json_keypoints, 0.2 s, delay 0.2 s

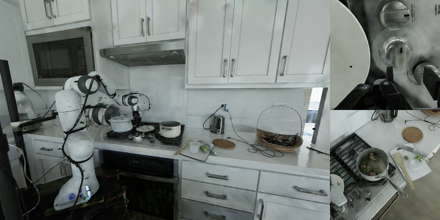R 442 254 115, 0 0 -100, -82 -57 0, 39. Camera 55 -817 473, 55 82 -17, 83 -56 0
{"arm": {"points": [442.3, 253.6, 235.0, 466.1, 270.5, 115.0, 417.9, 236.9, 115.1]}}

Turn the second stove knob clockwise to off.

{"arm": {"points": [443.2, 255.0, 224.0, 467.0, 271.8, 104.0, 419.2, 238.4, 104.0]}}
